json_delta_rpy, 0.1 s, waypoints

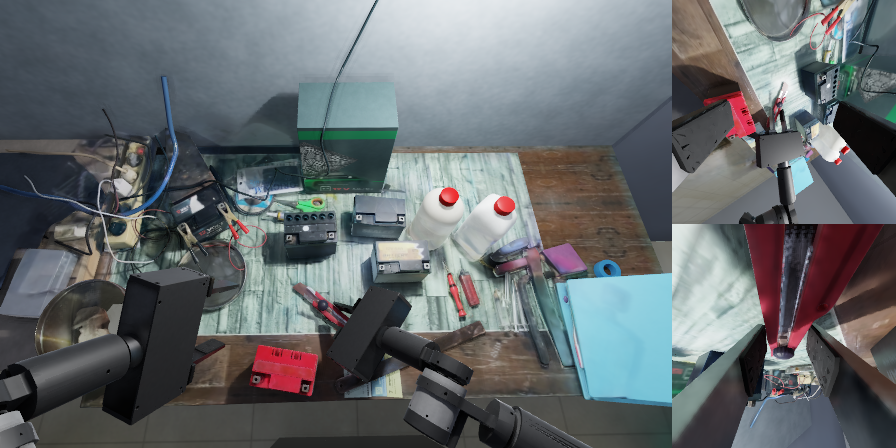R 527 67 22, 37 53 -77, -82 57 0, 33. L 494 242 233, 37 -31 -88, 86 -24 45, 86. Camera 403 74 773, 41 -1 -91, -1 -100 1

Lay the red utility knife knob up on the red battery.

{"right": {"position": {"x": 0.9, "y": -0.6, "z": 23.7}, "rotation": {"roll": 0.2, "pitch": -0.1, "yaw": -0.4}, "grip": 0.00}, "left": {"position": {"x": -1.2, "y": -3.0, "z": -2.2}, "rotation": {"roll": 0.4, "pitch": 0.5, "yaw": -0.5}}}
